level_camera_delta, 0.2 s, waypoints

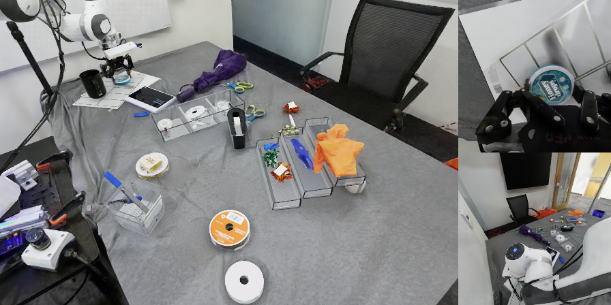R -538 599 1179, 1 100 -1, -73 0 -69, 75. Camera 613, -3 68 73, 100 5 0

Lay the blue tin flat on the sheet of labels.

R499506501500500501460
